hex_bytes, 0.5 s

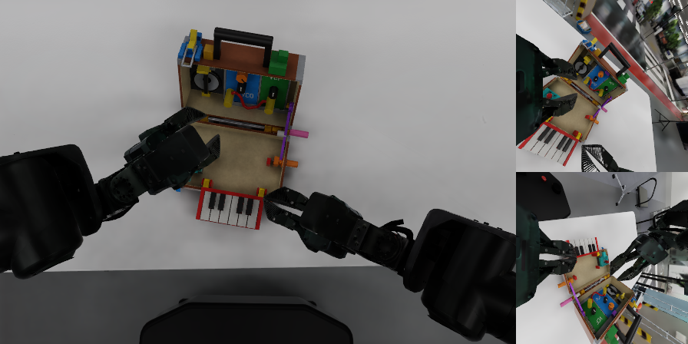R 34 761 83, -65 67 36, 44 -6 90, 0. L -72 734 204, 45 69 57, 53 31 -79, 37. Camera 843, 2 98 17, 100 -2 0

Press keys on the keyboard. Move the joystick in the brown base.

892601874A34496646FFF6408557134487459618F0
